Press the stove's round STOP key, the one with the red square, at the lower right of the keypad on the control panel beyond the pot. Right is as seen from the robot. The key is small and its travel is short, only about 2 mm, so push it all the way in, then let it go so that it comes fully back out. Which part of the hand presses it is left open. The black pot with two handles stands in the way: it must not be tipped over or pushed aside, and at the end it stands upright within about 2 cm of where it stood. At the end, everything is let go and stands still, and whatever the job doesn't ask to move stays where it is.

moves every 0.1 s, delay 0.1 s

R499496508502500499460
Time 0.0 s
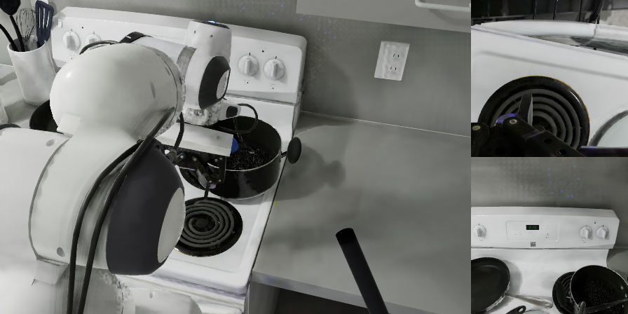C541 R471674421481595475402484512088e459576325

R499491516504501499460
R497484534509501497460
R495477549512502496460
R491473566516503495460
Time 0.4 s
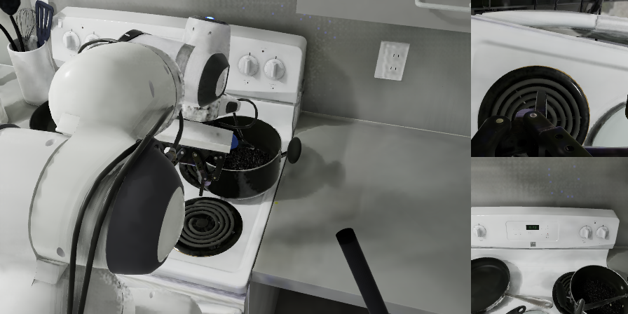C541 R472672425483596480402485511062e459576325

R489472578518504495460
R488476585519505495460
R488479588518505495461
R489483590518505495470
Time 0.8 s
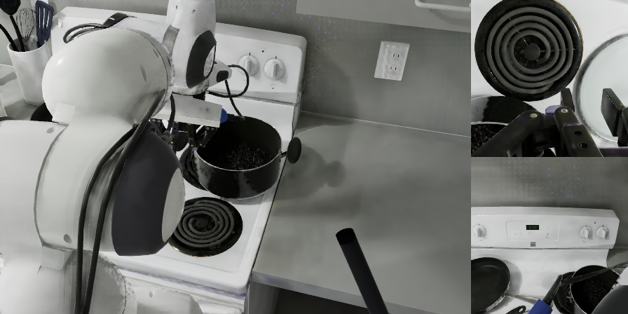C541 R469664446489599500401489510025e459576329

R489486591518505495479
R489488592519505495489
R490490592519504495500
R491492592519504495500
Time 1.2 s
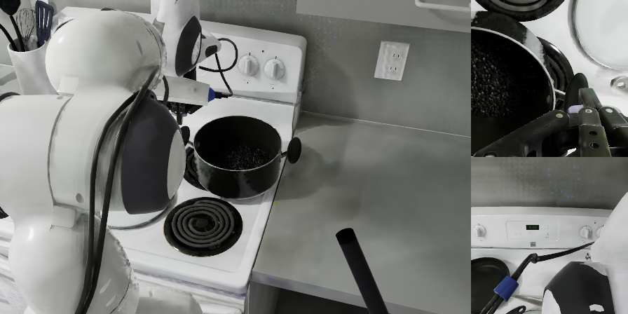C541 R467660472495598521401492512000e458575340

R493493592519504494500
R494495593519505494500
R494497594519505493500
R495499595519504494500
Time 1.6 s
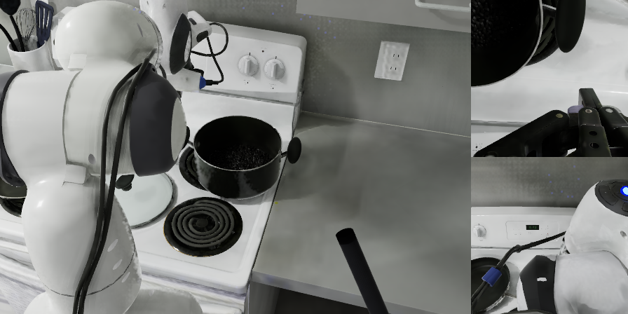C541 R465658497501591540401495514000e457576354

R495501596519504494500
R497502590518504494500
R498503584517504495500
R500503572515503496500
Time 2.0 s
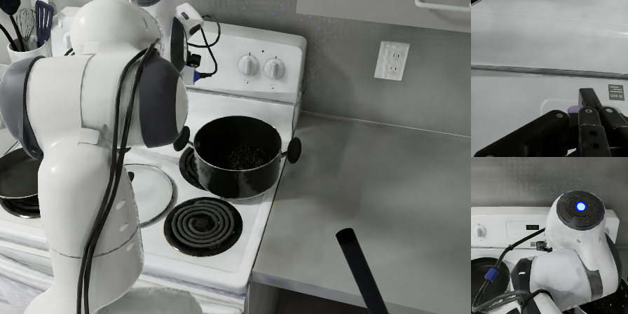C541 R464659522508582557401498517000e456581371

R502502561513503496500
R503500548510502497500
R502498538508502497500
R501495526505502498500
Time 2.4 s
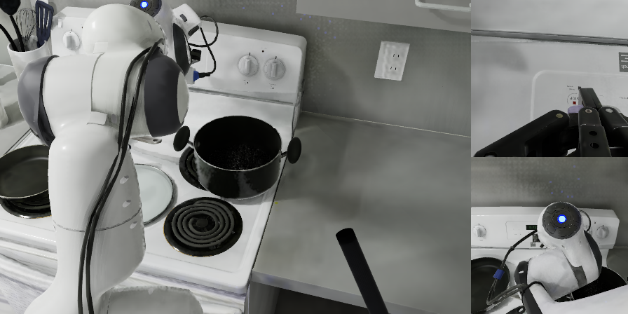C541 R464662537512575565402499519000e455587383

R500494517504501499500
R500493511
R500494508
R500495507
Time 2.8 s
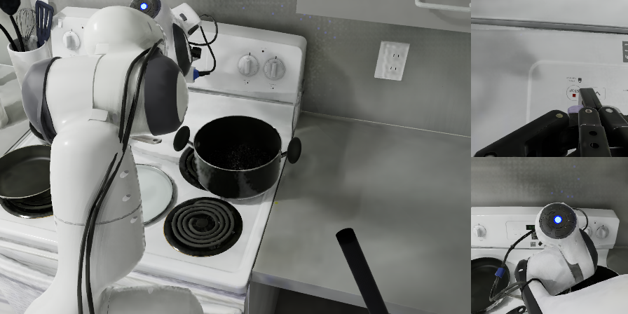C541 R464662541513573567402500519000e455589386

R501495507
R500497506
R500498504
R500500503
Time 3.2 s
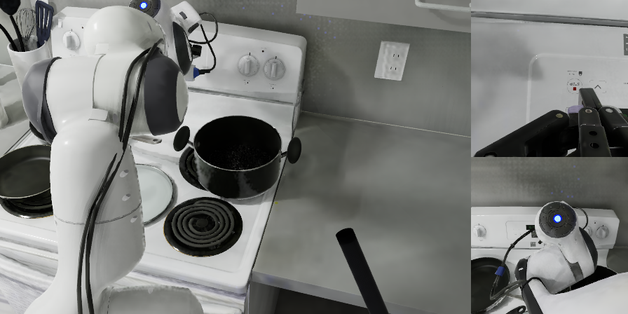C541 R464660542513572568402500519000e454590386

hold
hold
hold
hold
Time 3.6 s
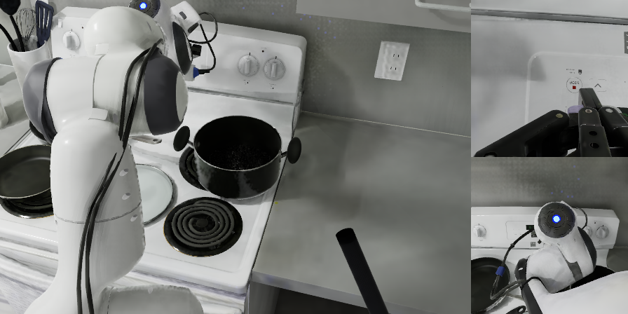C541 R464661543513572568402500519000e454590387

hold
R500503499
R500506500
R500507501
R499509502
R499510502
R500509502
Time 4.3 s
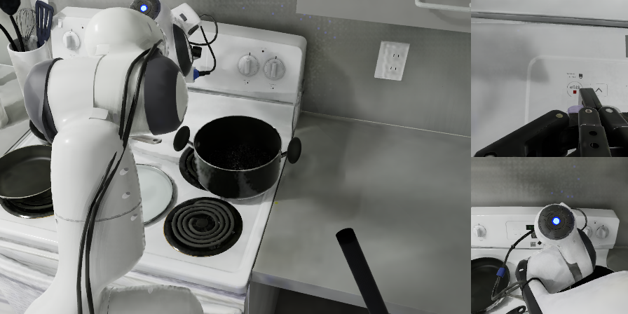C541 R464662543513572568402500519000e454591388

R500509503
R501508504
R501507504
R501507506
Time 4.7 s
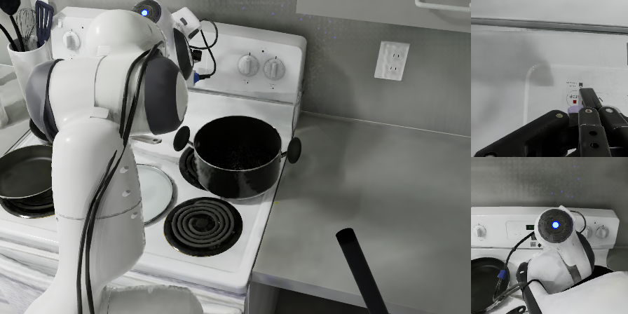C541 R464665543513572568402500519000e454592389

R501507506
R501507506
R501507507
R502506508
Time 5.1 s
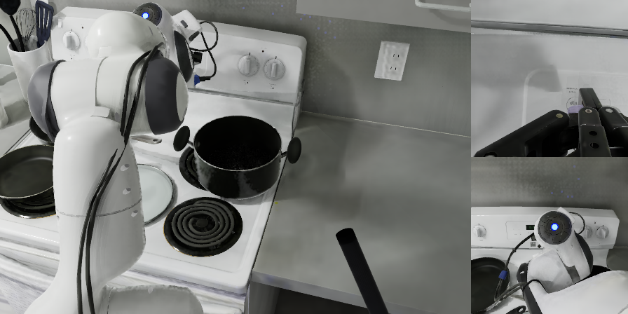C541 R464667545513572568402500519000e454593391

R502505507
R502504508
R503504508
R503503507
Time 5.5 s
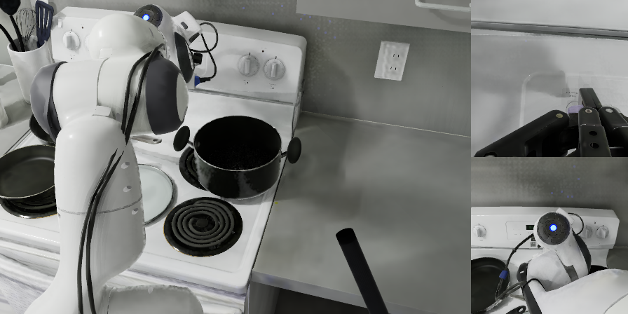C541 R464669546514572568402500519000e454594392

R504503507
R504503506
R504502506
R504502506
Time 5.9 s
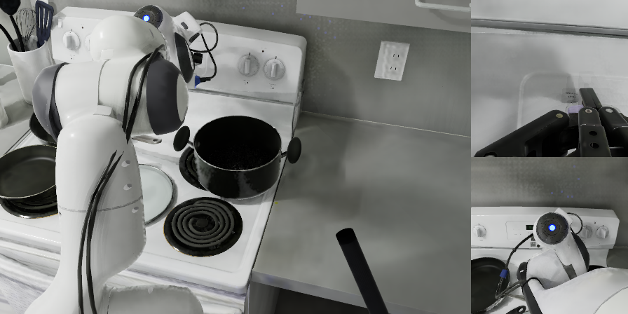C541 R464670548514572568402501519000e454596394

R505502506
R505502506
R504503506
R504503506
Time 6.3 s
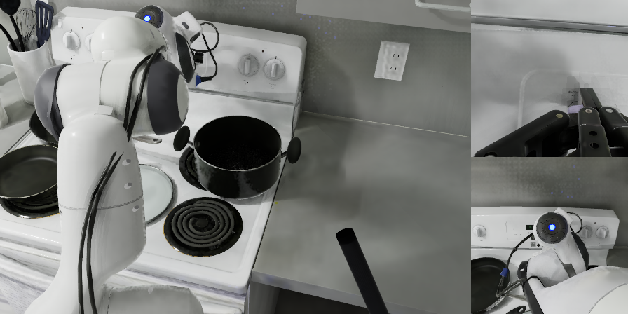C541 R465670549514571569402501519000e454596395

R503503506
R503503507
R500500500500500500500
hold
R500500499
hold
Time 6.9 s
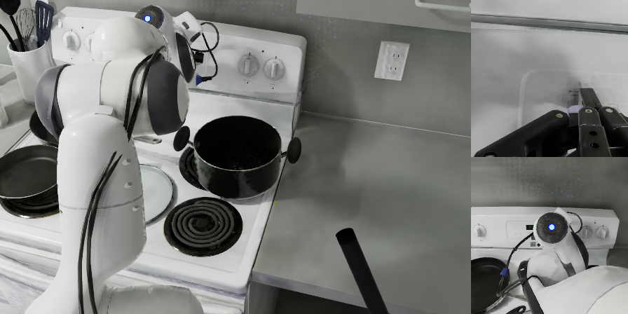C541 R465670550514571569402501519000e454597395

R499496492
R497493485
R495484476500500500540
R493476467499500501540
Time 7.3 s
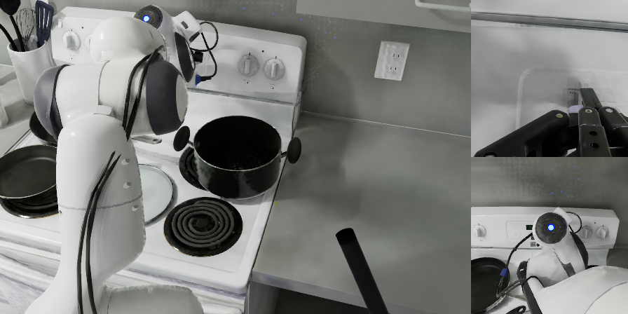C541 R465669550515570569402502519001e453596394

R493468461499500501540
R493464457498500501540
R496469459497501501540
R497477463496501501540
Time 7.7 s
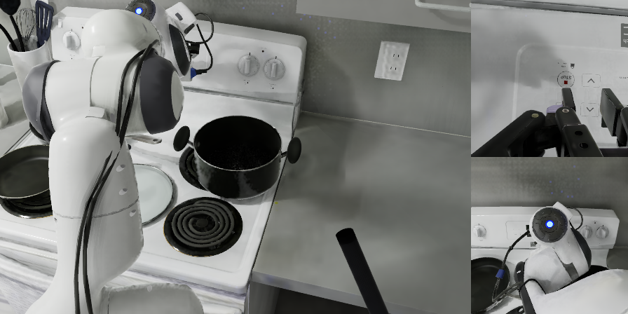C541 R462660545514569571402501519033e453592389

R499489469496501501540
R500498475496501500540
R501504480496501500533
R501505482496501500525
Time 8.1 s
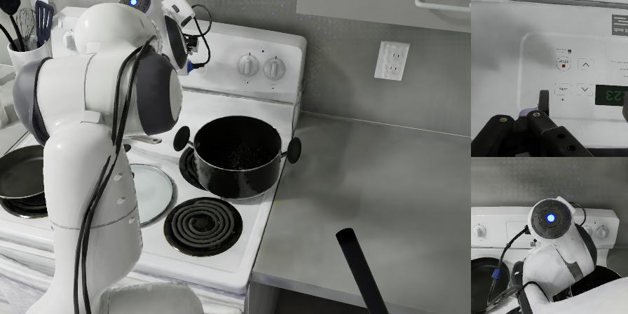C541 R461654541514569571402501519067e453588383

R501504484496500501516
R501502485496500501507
R500501486497500501500
R499499489
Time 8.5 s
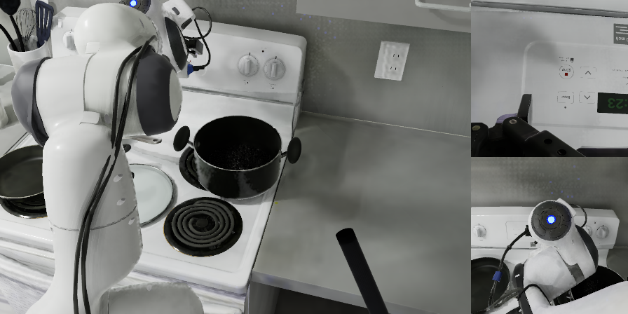C541 R462656540515570570402501520088e453587383

R498500493
R498501497
hold
R500501503
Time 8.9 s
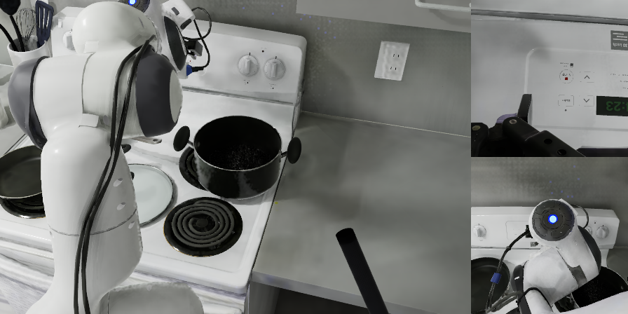C541 R461655536514571569402500520088e453586380

R501501503
R502500504
R502500504
R502500504
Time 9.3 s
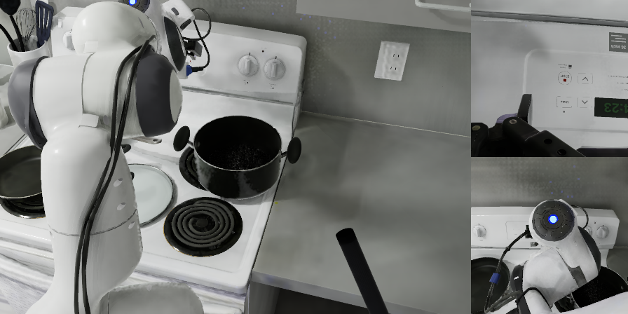C541 R461655536514571569402501519088e453586380

R501500504
R500500504
R500500504
R500500504
R500500504
R500500504
R500500503
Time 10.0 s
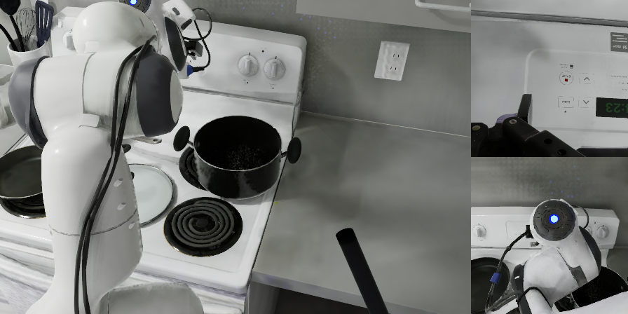C541 R462655536514571569402501519088e453586380

R500500502
hold
hold
hold
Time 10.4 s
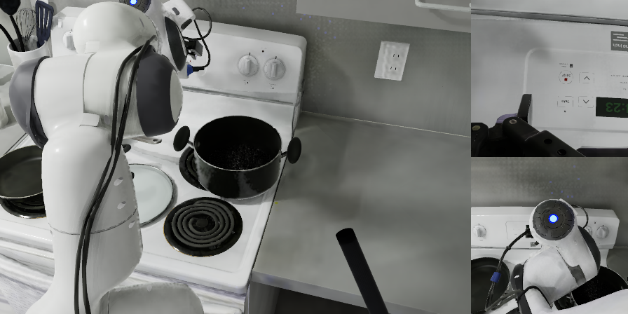C541 R462656537514571569402501519088e453586381

hold
hold
hold
hold
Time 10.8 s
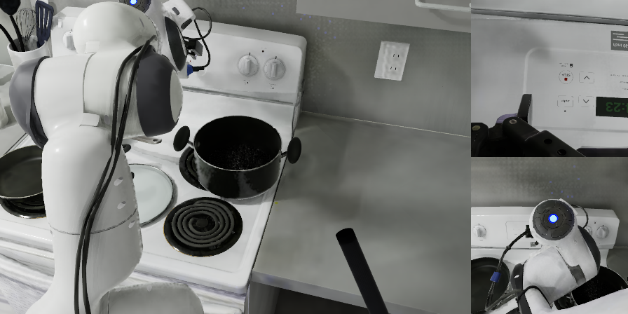C541 R462656537514571569402501519088e453586381

hold
hold
hold
hold
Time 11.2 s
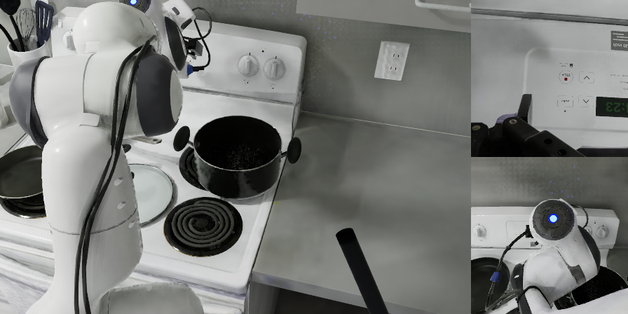C541 R462656537514571569402501519088e453586381

hold
hold
hold
hold
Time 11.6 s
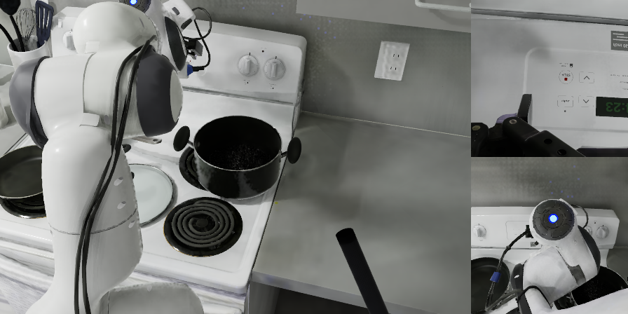C541 R462656537514571569402501519088e453586381

done
